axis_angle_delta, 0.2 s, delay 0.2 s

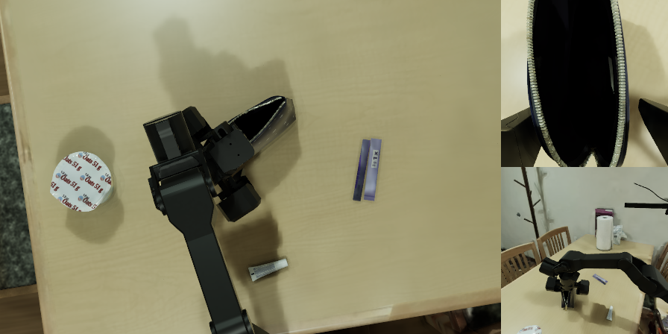R 547 51 84, 30 -33 -90, -87 -47 -12, 73. Camera 434 18 1213, 8 0 -100, -13 -99 -1

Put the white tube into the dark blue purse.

position: -3.2 1.3 6.0; rotation: -0.29 -0.38 0.88 3.0; gripper: 7.4
